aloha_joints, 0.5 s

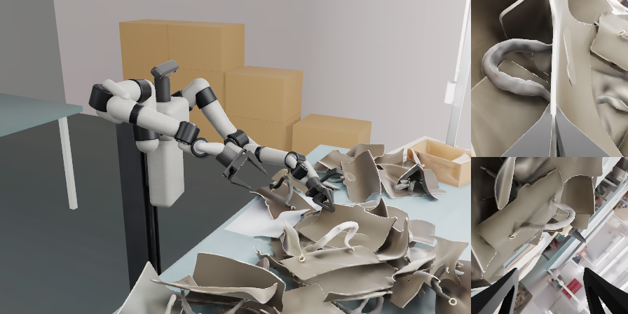R joints -101 89 -100 -104 -24 -2 -17, 489 -398 287, 83 -5 -56, 50 51 70, 59. L joints -31 -11 -20 -64 34 35 -8, 696 -134 96, 61 -68 -40, -52 -73 45, 0. Torso joints 543. Base. Camera 775 -1696 844, -25 91 -34, 97 26 0
[-0.536, -0.196, -0.353, -1.119, 0.589, 0.607, -0.146, 0.00, -1.767, 1.553, -1.740, -1.816, -0.413, -0.041, -0.291, 0.66, 0.543, 0.000, 0.000, 0.000]

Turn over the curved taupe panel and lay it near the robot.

[-0.554, -0.161, -0.431, -1.237, 0.548, 0.651, 0.020, 0.00, -1.767, 1.553, -1.740, -1.816, -0.413, -0.041, -0.291, 0.67, 0.543, 0.000, 0.000, -0.001]
